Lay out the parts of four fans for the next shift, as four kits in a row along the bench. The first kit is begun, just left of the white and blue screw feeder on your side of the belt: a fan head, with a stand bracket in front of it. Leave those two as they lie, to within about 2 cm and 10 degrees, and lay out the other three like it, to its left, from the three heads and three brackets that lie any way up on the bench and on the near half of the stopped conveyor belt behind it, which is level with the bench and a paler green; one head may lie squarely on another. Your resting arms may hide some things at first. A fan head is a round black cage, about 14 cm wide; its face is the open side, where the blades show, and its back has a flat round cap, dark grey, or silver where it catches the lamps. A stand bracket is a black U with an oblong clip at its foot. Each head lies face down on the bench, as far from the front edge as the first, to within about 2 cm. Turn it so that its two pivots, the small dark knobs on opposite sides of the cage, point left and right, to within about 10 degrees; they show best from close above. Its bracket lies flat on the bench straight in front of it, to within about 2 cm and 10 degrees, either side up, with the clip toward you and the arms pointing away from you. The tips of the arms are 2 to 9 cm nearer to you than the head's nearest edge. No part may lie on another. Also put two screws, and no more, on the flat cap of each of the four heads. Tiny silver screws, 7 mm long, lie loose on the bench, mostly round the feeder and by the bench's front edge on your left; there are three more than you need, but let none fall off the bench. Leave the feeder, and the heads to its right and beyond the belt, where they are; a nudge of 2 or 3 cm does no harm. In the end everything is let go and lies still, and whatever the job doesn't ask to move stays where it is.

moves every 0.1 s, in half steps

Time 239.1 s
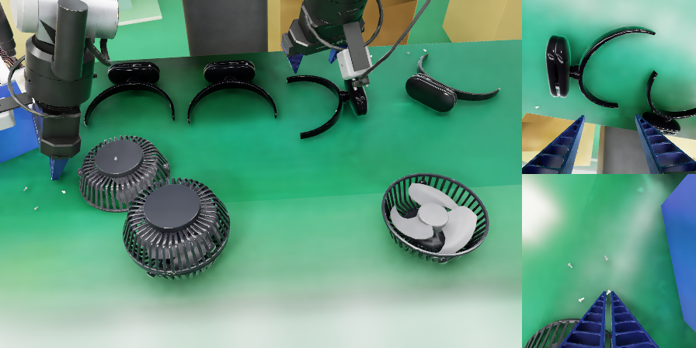C548 R413654387465592481457503590006e410587458 L523635433494597525406503466072e579561450

R500500502500500500492e490494494 L596504497470540476513
L584510499476536476500e536458508
L558510505486524484500e522464502
L536506500492516490500
L514504500496508494500
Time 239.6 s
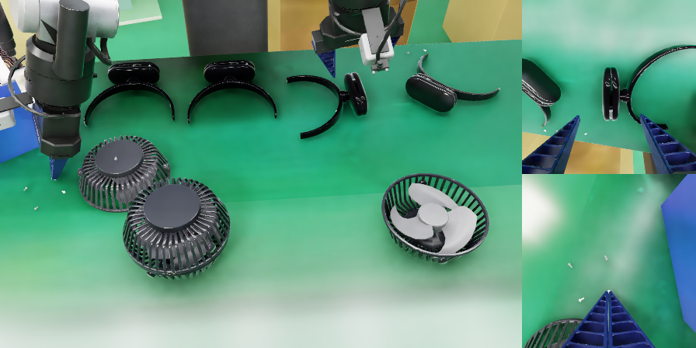C548 R413654387465592481457503590004e409586457 L540637432513599508402514487079e586554452

L502500502
L498500502
hold
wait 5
R500490500 L500508502498500500500
R500480500 L498514504496502500500
